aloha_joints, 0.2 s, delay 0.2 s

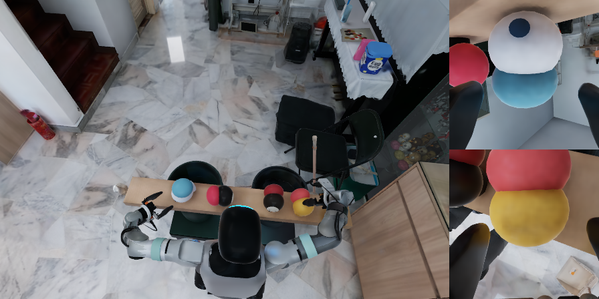R joints -96 -89 105 39 63 46 73, 264 -338 917, 22 34 -91, 30 -91 -27, 75. L joints -8 87 -55 35 89 46 66, 239 308 874, 70 -62 -35, 69 72 10, 75. Camera -145 27 1869, 57 3 -82, 7 -100 1
[-0.145, 1.510, -0.958, 0.613, 1.547, 0.811, 1.149, 1.00, -1.674, -1.552, 1.824, 0.686, 1.107, 0.805, 1.272, 1.00]

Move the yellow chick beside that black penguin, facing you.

[-0.145, 1.510, -0.958, 0.613, 1.547, 0.811, 1.149, 1.00, -1.143, -1.635, 1.792, 0.888, 1.593, 0.142, 1.462, 1.00]
